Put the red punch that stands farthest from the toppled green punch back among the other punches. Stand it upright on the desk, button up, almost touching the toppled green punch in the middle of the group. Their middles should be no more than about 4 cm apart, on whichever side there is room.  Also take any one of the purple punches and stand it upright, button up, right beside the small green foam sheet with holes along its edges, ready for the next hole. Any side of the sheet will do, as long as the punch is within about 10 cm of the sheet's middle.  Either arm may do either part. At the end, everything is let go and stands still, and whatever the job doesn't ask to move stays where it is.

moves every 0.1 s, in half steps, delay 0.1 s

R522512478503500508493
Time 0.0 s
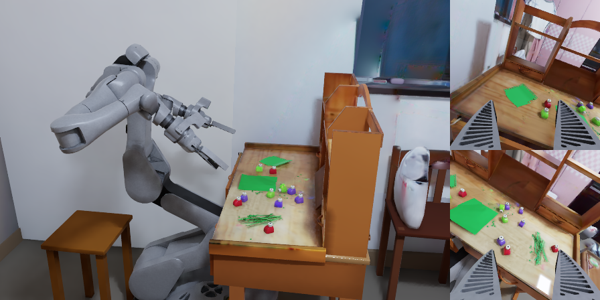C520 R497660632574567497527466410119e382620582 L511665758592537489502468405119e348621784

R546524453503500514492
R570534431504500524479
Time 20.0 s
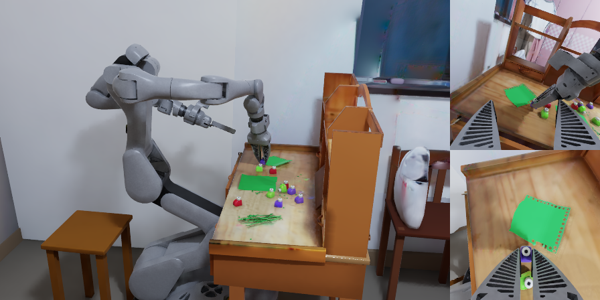C520 R543695739516593534591499458022e487601646 L511665758592537489502468405119e348621784

R498510500
R496510502e502494500
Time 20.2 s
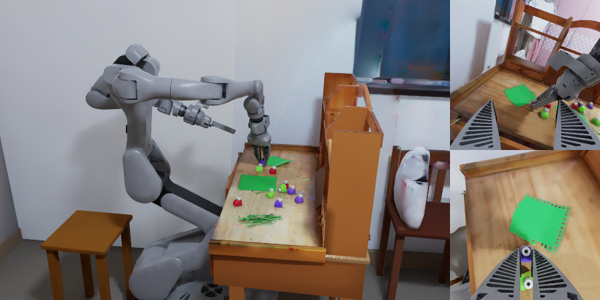C520 R543695739516593534591499458022e487601646 L511665758592537489502468405119e348621784

R496510500e502492500
R498500504
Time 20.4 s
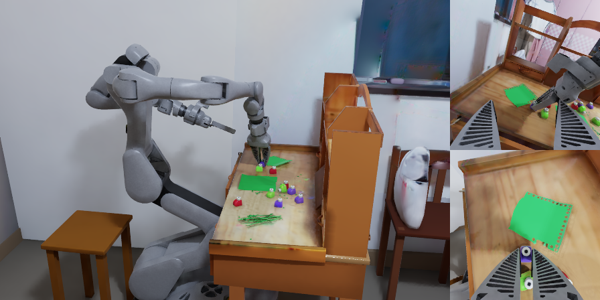C520 R543697738516593534591499458022e487601646 L511665758592537489502468405119e348621784

R498502504
R496504502
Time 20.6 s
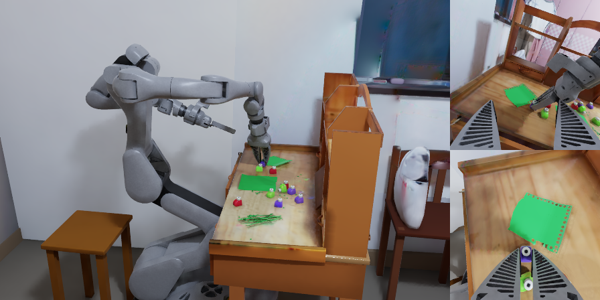C520 R543697738516593534591499458022e487600646 L511665758592537489502468405119e348621784

R496506502
R496508502
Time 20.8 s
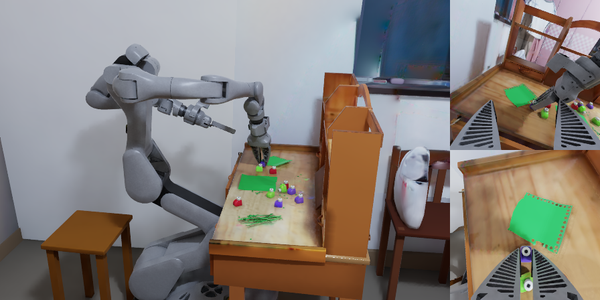C520 R543697739516593534591499458022e487600646 L511665758592537489502468405119e348621784

R496508500
R496508500
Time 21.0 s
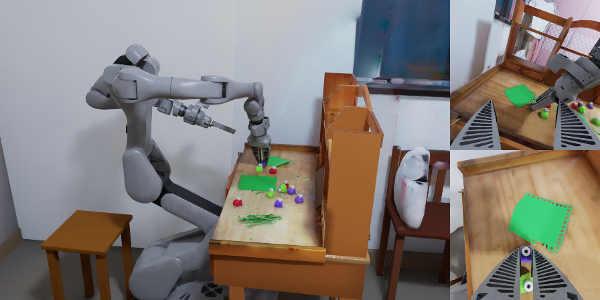C520 R543698739516593534591499458022e487601646 L511665758592537489502468405119e348621784

R496506500
R496506500500500502515
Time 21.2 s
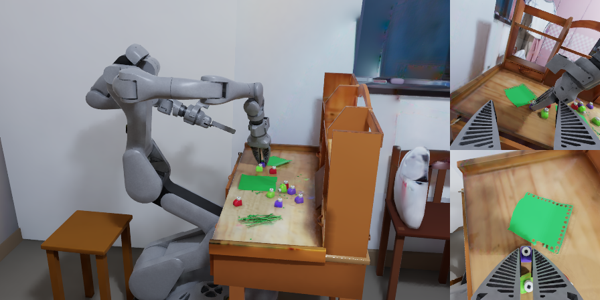C520 R543698739516593534591499458022e487601646 L511665758592537489502468405119e348621784

R496506500500500502515
R496504500500500500510
